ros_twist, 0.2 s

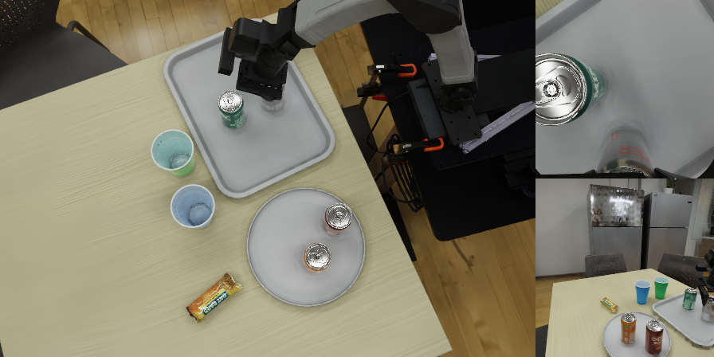R 369 -144 89, 30 -11 -95, -36 -93 0, 54. Camera 490 322 1104, -6 -25 -97, -97 25 -1

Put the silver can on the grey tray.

twist: {linear: {x: -0.002, y: 0.000, z: 0.000}, angular: {x: 0.01, y: -0.01, z: 0.00}}
gripper: {position: 0.074}
